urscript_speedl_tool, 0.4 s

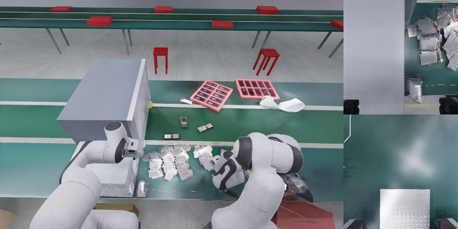R 336 1111 432, 1 100 -1, -48 1 88, 63. L -250 830 421, 1 100 -3, 100 -1 -2, 78. Camera 1131, 0 74 67, 100 -1 0

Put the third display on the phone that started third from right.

speedl(in_tool([0.000, -0.001, -0.001, 0.00, 0.00, 0.00]), a=5) # right
rq_move(48) # right
speedl(in_tool([0.000, 0.000, 0.000, 0.00, 0.00, 0.00]), a=5) # left
rq_move(0) # left
